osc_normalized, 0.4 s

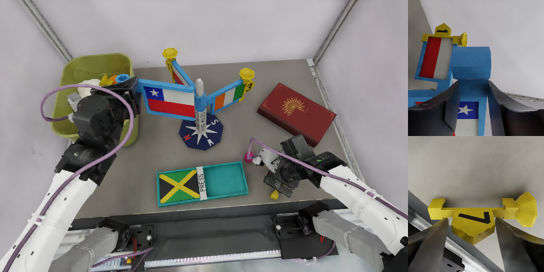R 148 -258 51, 18 19 -97, 83 -55 5, 69. L 369 199 349, 98 -1 -21, 21 -3 98, 38. Camera -33 32 816, 45 -3 -89, -7 -100 -1

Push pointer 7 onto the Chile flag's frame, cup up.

[-0.001, -0.001, -0.003, -0.004, 0.017, -0.004, 0.33, 0.000, 0.000, 0.000, 0.000, 0.000, 0.000, 1.00]
